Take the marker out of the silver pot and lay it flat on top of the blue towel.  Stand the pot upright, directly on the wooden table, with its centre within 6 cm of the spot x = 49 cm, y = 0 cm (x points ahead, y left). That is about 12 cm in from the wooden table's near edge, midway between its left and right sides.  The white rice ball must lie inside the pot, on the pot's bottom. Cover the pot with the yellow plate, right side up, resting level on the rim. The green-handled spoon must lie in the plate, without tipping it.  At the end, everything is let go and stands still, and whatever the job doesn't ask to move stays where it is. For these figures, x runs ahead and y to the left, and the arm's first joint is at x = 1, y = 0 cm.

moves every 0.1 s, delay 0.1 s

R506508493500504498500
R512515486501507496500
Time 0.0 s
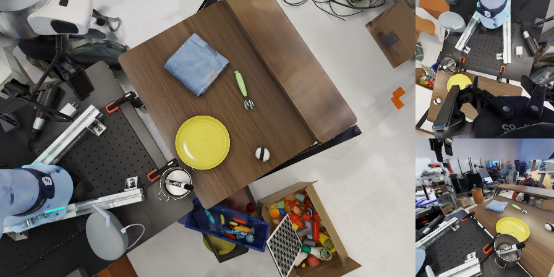C582 R430632296486596475428507569087e357545229

R520524477501512494489
R526528470502515491489
R529530465502516490492
R521520473501512492500
R520519472502512491492
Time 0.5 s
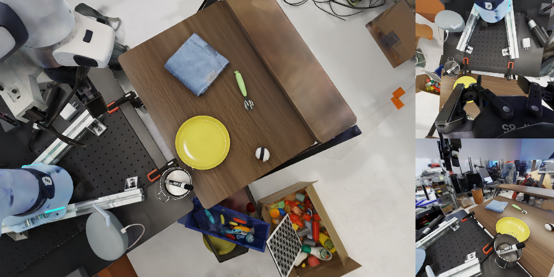C582 R436641289488597479439510579076e356545229

R522520472502513490492
R526524468502515489493
R520520472501512491500
R520521471502512492493
R522522470502514491493
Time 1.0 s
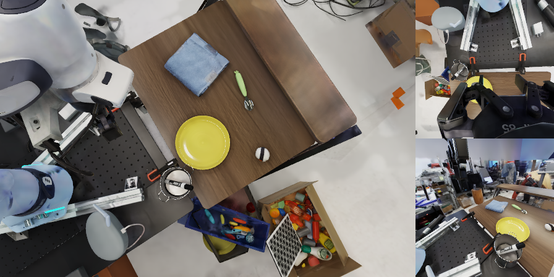C582 R444650281492598482453512587067e354546230

R526525467502515491494
R521520472502512492500
R521521472502513493493
R523523472502514492493
R526528469502516492495
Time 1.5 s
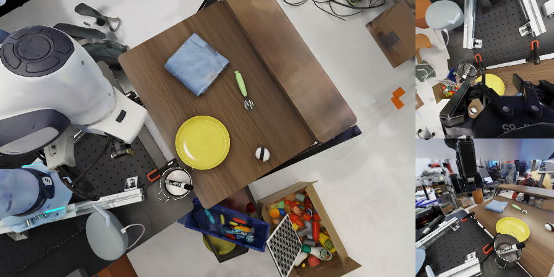C582 R451658272498599487468512594056e353546232

R521523474501512494500
R521525473501512495492
R523526473502514494492
R526530469502516493494
R521525474502512495500
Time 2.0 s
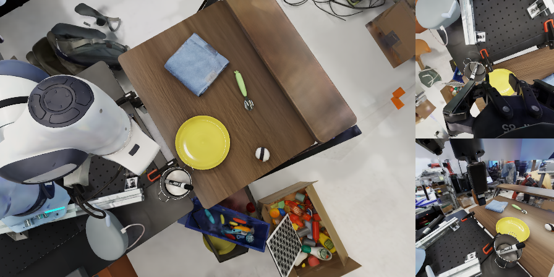C582 R459667263503600491486510598045e358544236

R520527474502512495493
R522528474502514495493
R525532470503516494495
R520526475502512496500
R519529476502512497492
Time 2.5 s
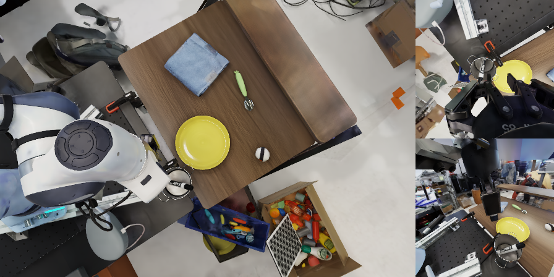C582 R466677255509599494503505600038e368542239

R518528478502512496492
R519527479502512496494
R517526480502511497500
R514521484502508498500
R513518487501506498500
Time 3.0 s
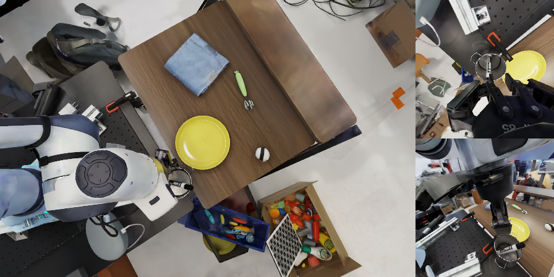C582 R471686248512599497517501599030e382541241

R512514490500504499500
R511512492500503499500
R510511492
R509510492
R509510492
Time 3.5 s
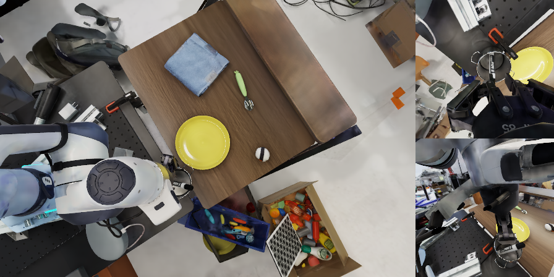C582 R473691246513599498520500598030e390542242

R509510492
R508508493
R507505493
R506502494
R505500494
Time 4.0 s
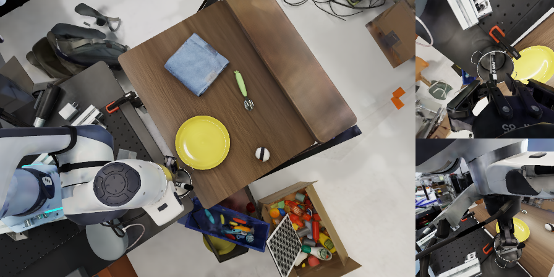C582 R474694245513599498521499598030e395542242

R505500494
R505500494
R504500495
R503500497
hold
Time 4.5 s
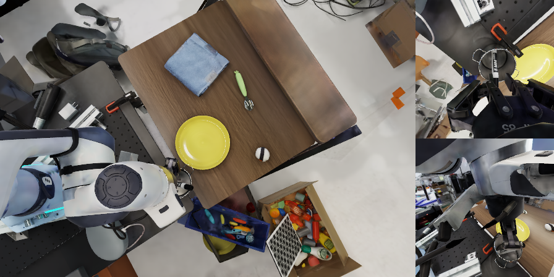C582 R475694244513599497521500598030e396542242

hold
hold
hold
hold
R499512501
R499522502
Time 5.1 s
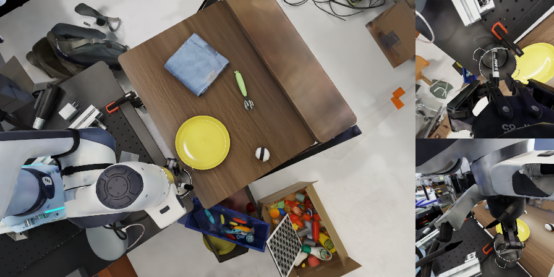C582 R476694244513599497521500598030e397543242

R499523502
R499526501
R501524500
R503522499
R504518499
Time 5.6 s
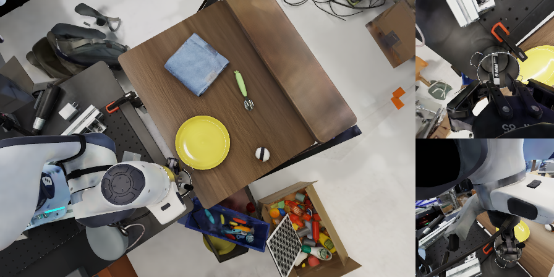C582 R475702244514599497521500598030e405545242

R504516500
R504513501
R503512503
R503511503
R502511503
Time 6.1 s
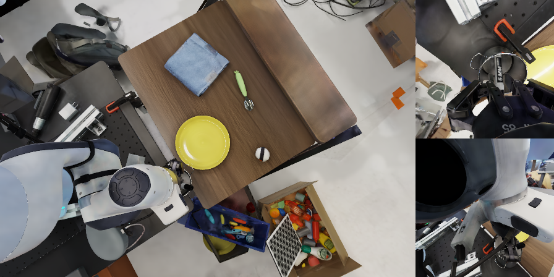C582 R476707243513599497522500598030e413548242

R502509503
R502507503
R502504503
R502501502
R501500502
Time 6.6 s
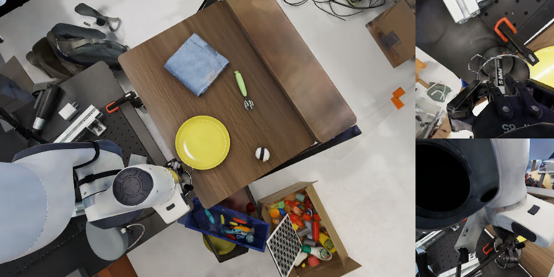C582 R476710244513599497522500598030e417550243

R501499502
R500499502
R500500502
hold
R500500500500499500470
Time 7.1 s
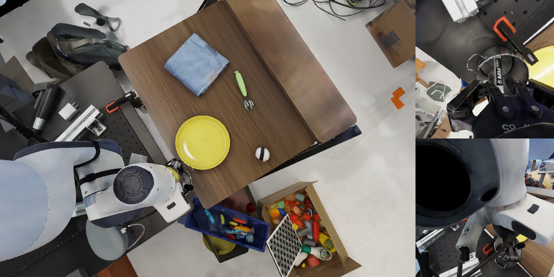C582 R477710244513599497521500598030e417550244

R500500500500499500470
R500500499500499500474
R500500499500499500484
R500500500500499500484
R500500500500499500484
